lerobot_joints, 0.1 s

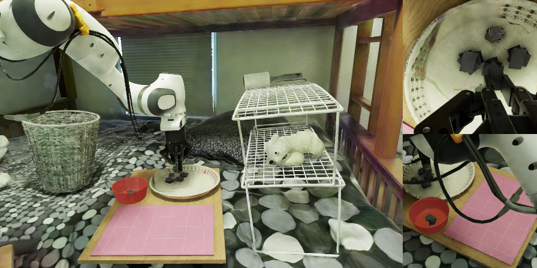R joints 41 49 -17 -85 17 134 100, 632 334 72, 1 1 -100, 99 14 1, 17. Camera 225 -512 488, 50 82 -29, 85 -53 -4
{"j1.pos": 41.4, "j2.pos": 48.8, "j3.pos": -16.8, "j4.pos": -85.4, "j5.pos": 16.8, "j6.pos": 133.8, "j7.pos": 100.0, "grip.pos": 20}

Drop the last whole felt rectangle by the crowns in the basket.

{"j1.pos": 40.8, "j2.pos": 52.0, "j3.pos": -16.5, "j4.pos": -82.1, "j5.pos": 17.1, "j6.pos": 132.4, "j7.pos": 101.1, "grip.pos": 0}
